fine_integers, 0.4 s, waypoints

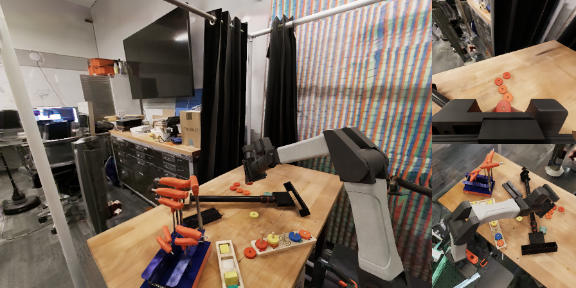R 490 -187 94, 76 -31 -57, -37 -93 0, 32. Camera 62 454 470, 69 -68 -24, -71 -71 -2
49008,-18675,9442,25895,-5015,13543,3166

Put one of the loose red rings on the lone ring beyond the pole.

55782,-22035,7699,25636,-6026,12996,2078
